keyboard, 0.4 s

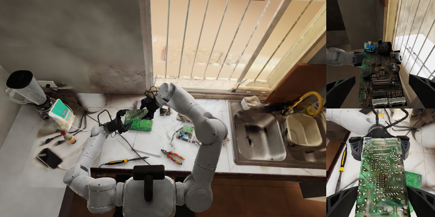R -105 1000 533, -64 76 -10, -15 0 99, 65. L -182 1020 522, 82 -53 19, -20 3 98, 89. Camera 1280, 2 87 50, 100 -2 0

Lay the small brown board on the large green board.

R> x41 L> a53 f15 s14 k2 q4 j4
